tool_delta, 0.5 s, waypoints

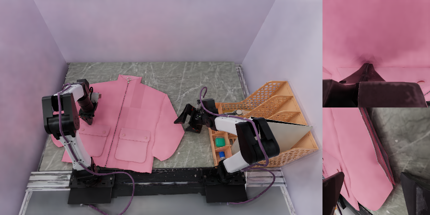R 134 924 450, -60 71 38, 72 68 -13, 87. L -356 946 469, 1 100 -3, 99 -1 -11, 0. Camera 968, 2 86 51, 100 -2 0

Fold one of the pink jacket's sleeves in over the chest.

R509487495503503498501 L500500504501500500500
